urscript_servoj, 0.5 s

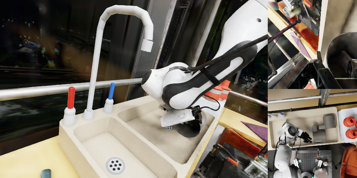R joints 26 38 -14 -108 -30 95 94, 454 -56 140, -48 -72 -49, 67 6 -74, 40. Camera 313 576 428, 64 -69 -34, -66 -72 23
servoj([0.4588, 0.6665, -0.2500, -1.8818, -0.5261, 1.6646, 1.6344])
rq_move(141)

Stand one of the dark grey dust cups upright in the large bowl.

servoj([0.4606, 0.6607, -0.2455, -1.8939, -0.5310, 1.6694, 1.6322])
rq_move(142)
